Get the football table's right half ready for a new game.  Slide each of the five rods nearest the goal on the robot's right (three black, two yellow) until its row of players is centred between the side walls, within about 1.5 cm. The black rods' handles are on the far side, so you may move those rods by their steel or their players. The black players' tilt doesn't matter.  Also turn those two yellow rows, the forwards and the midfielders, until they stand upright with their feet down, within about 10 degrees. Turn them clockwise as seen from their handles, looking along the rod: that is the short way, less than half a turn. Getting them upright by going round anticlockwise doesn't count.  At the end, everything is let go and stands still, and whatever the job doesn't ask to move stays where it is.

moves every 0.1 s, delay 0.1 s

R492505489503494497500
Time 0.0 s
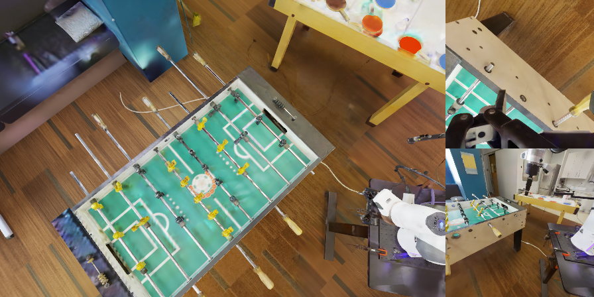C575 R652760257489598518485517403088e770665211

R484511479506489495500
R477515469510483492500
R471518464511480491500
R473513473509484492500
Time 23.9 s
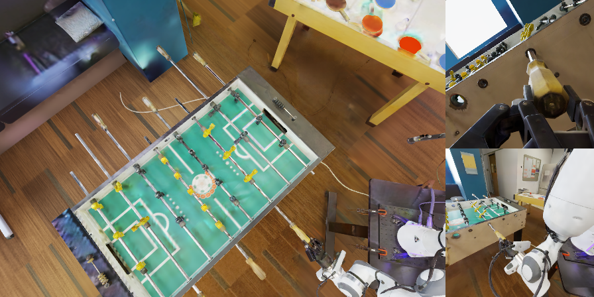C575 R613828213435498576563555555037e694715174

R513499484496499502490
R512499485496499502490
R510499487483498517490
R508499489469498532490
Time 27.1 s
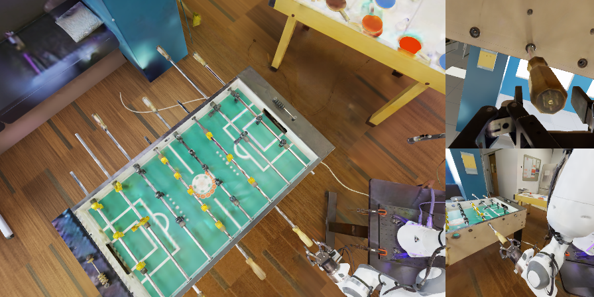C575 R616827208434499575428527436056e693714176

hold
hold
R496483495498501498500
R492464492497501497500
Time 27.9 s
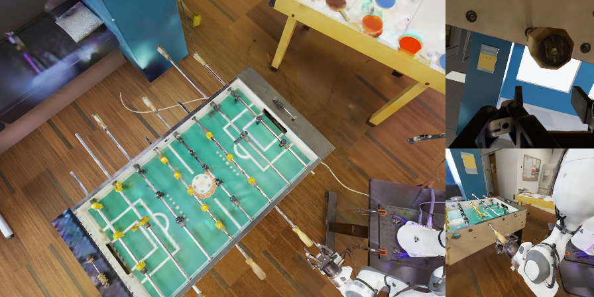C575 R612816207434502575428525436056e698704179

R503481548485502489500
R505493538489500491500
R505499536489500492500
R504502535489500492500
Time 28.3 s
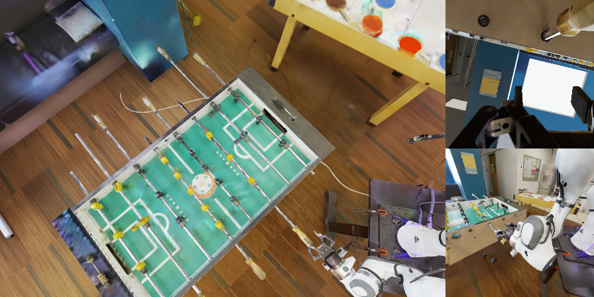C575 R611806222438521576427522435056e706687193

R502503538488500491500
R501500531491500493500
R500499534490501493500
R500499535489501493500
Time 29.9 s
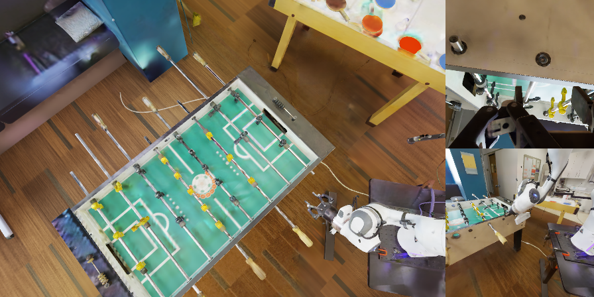C575 R616807268453565560428512431056e716677220

R488503542488502493500
R487504536490501495500
R486506539490501495500
R485508540489501494500
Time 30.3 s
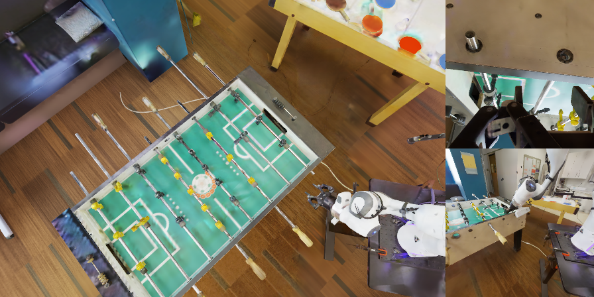C575 R617806279458573554428510431056e717678226

R484508545488501493500
R484507538491501495500
R485507540491500495500
R486508540490500495500
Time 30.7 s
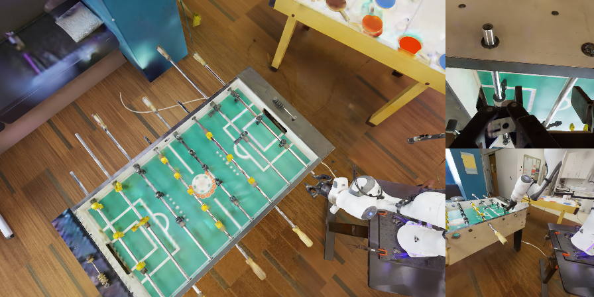C575 R617806291465581546427507432056e716680232

R485508544488500494500
R486507538491500495500
R488509542491501495500
R489511542490502493500
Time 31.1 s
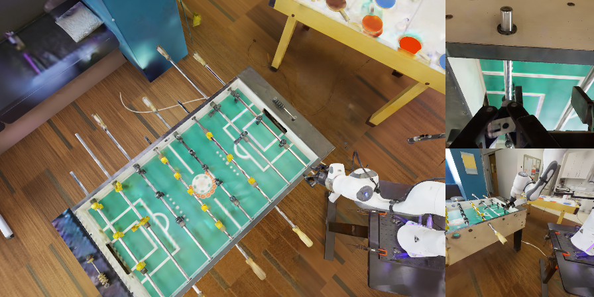C575 R617806302469587538427504432056e718682241

R487512545488502492500
R486511537490502494500
R483517536490502495500
R481525536489502495500
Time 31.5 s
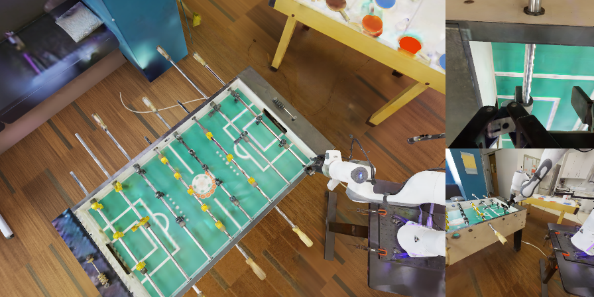C575 R618807314476592531427504432056e719686249

R479531539488502495500
R479528531490502497500
R477533526492502498500
R477536518493502499500
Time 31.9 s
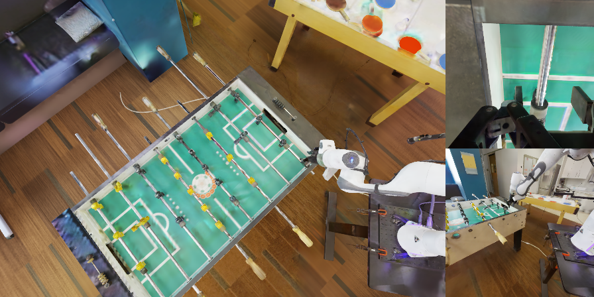C575 R616811323480595525426503433056e717692256

R477536513494502499500
R479534511495502500500
R481527509496502500500
R483523507496502499500
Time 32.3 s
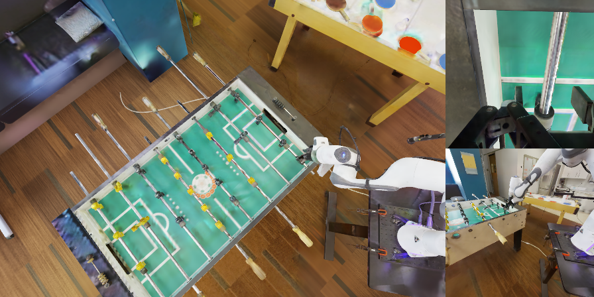C575 R613819328481596522426501433056e714700262

R484520506496502499500
R486518505497502499500
R486518504497501499500
R487518503497501499500
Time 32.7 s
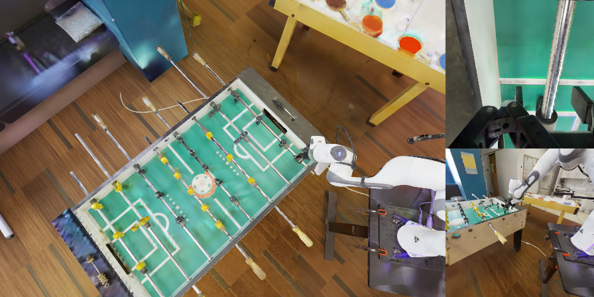C575 R611823330481596522426501433056e712705264

R488518503497502499500
R488518503497502499500
R490516502497502499500
R491513502497502499500
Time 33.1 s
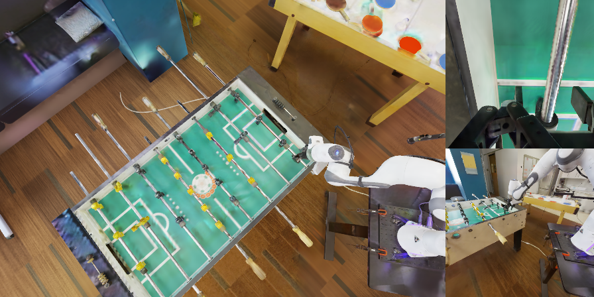C575 R610826331481596521426500433056e711707265

R492511501497502499500
R492509501497502499500
R493509500497502499500
R493509500497501499500
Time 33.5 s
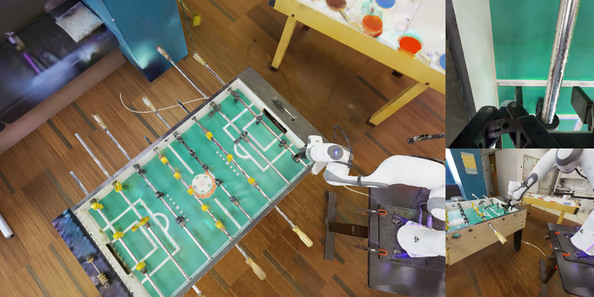C575 R610826331481596521426500433056e710708265

R493508500
R494505501
R497502502
R499500503
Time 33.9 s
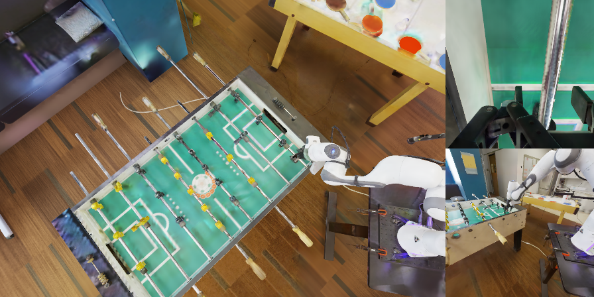C575 R608829330482597519425499434056e709711265

R501499502
R502498501
R502499500
R502499499
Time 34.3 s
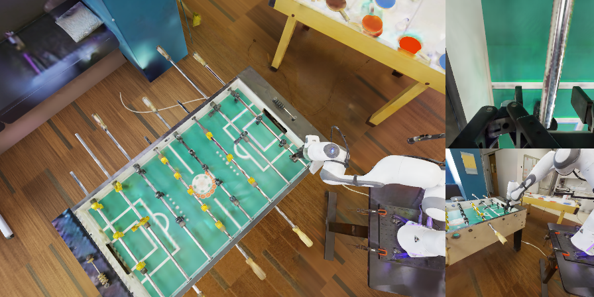C575 R607829331482597519425499434056e708711266

R501499499
R501499499
R501499499
R501499499
R502499499
R502499499
R502499499
R501499499
R501499499
R501499499
R501499499
R503499497501500500460
R504499495501500500460
R503499495501500500460
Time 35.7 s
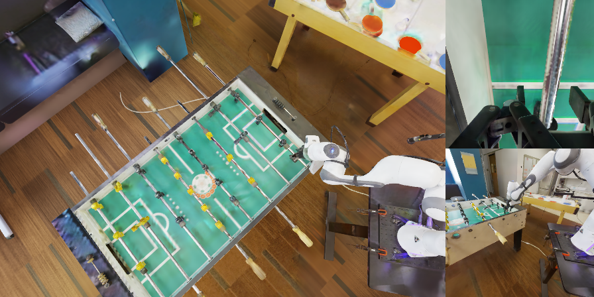C575 R608829331482597519425499434052e708711265

R502499496501501500460
R501499498501501500468
R501499499500501501479
R502499500500501501483
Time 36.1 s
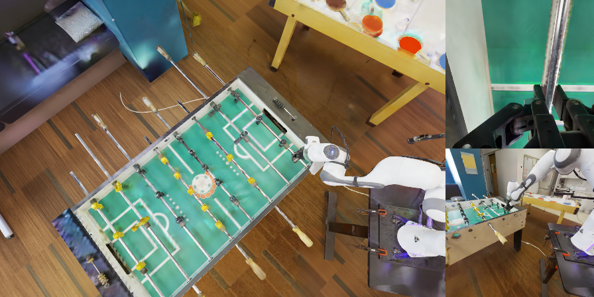C575 R608829330483597519426500433016e708711265

R502499500500501501483
R502499500500501501483
hold
hold
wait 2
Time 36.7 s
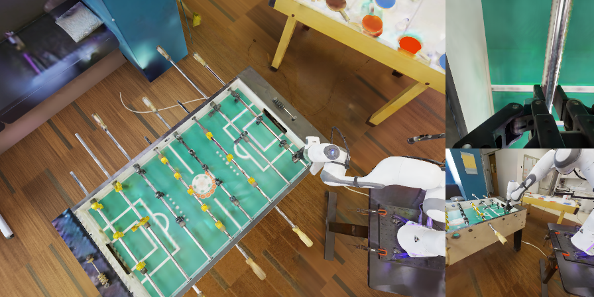C575 R608829330483597519426500433017e708710265

R508499492
R514499485
R516499483499501499490
R518499481
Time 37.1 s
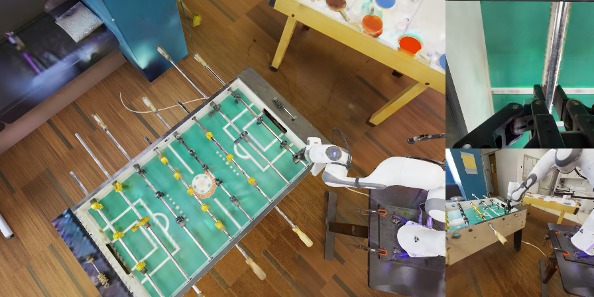C575 R609829329482596519425499434017e709709264

R517499482
R515499484
R513499486
R511499489
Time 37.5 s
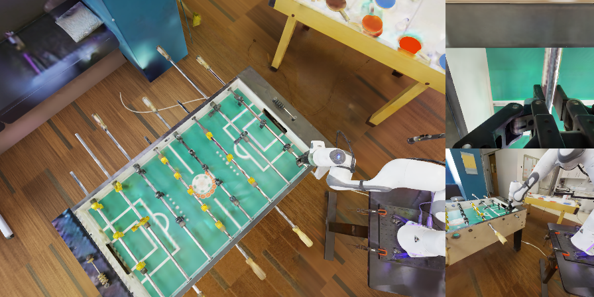C575 R614829324482597518425499434017e711704263

R509499491
R508499492
R508499493
R507499494
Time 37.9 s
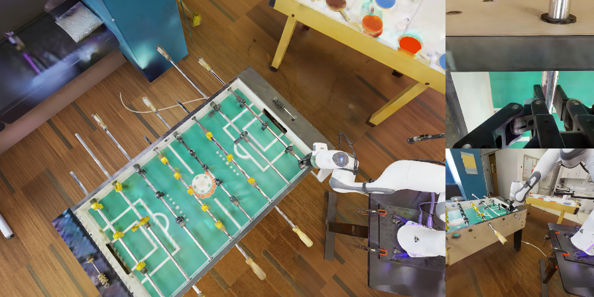C575 R617829320483597517425498434017e712701261

R504499496
R502499498
hold
hold
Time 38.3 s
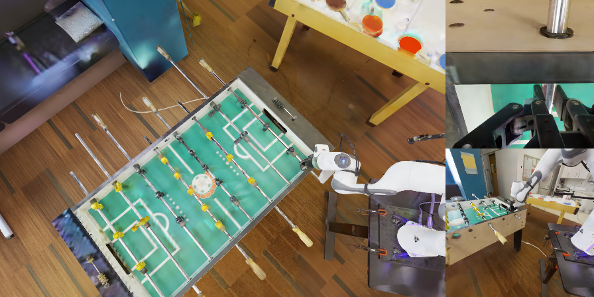C575 R618829318483597517425498434017e713700261

R499499502
R499499502
R499499502
R499499502
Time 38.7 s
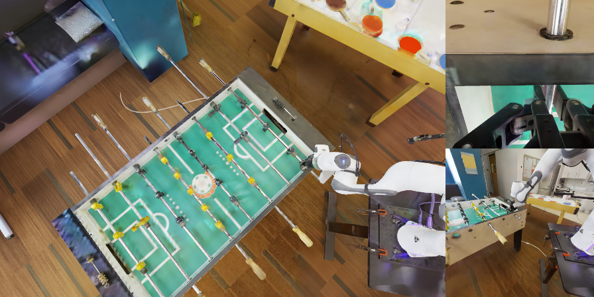C575 R619829318483597518425498434017e713700260

R499499502
R499499502
R499499502
R499499502
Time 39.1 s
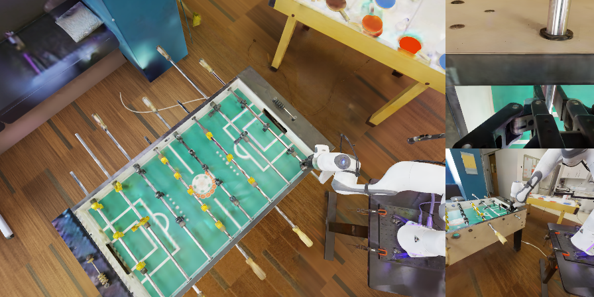C575 R619829318483597518425499434017e713700260

R499499502
R499499502
R499499502
R499499502
R499499502
R499499502
R499499502
R499499502
R499499502
R499499502500500499517
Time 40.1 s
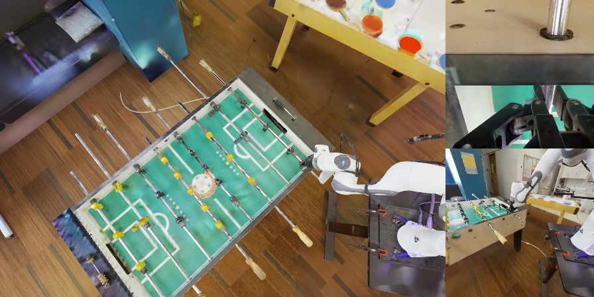C575 R619829318483597518425499434017e713700260

R499499502500500499517
R499499502500500499517
R499502498499500500509
R499507492
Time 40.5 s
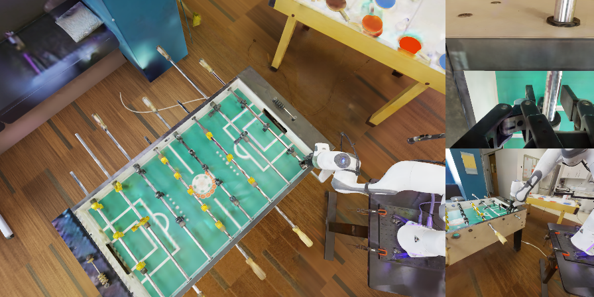C575 R618827321484597520424501435034e713699260

R499508491
R500508492
R500507493
R500506495
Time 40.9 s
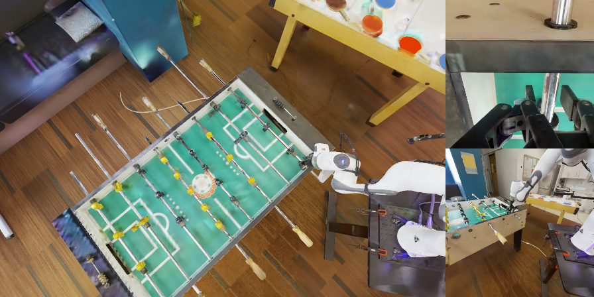C575 R618827320484597520425501434034e713699260

R499503497
R498501499
R497479501500500503500
R496459503501500504500
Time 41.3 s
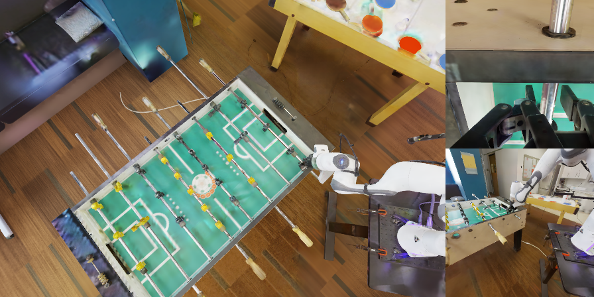C575 R619829319485597519425501434034e712700260

R481445506503500508524
R468437507504501511524
R459450505505501512520
R454466505505501512510
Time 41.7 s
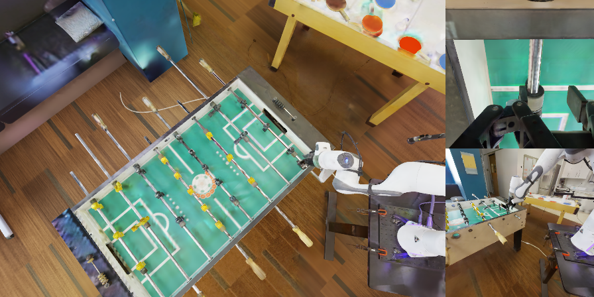C575 R612816320477595521425497434052e714696258

R451480505505502512500
R461491505503503509500
R458495508504504510500
R454495511504504511500
